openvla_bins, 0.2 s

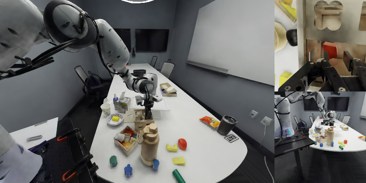R 74 216 665, -8 97 23, -7 -24 97, 35. Camera 597, -1 -89 -45

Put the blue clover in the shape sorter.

128 105 122 128 128 128 103
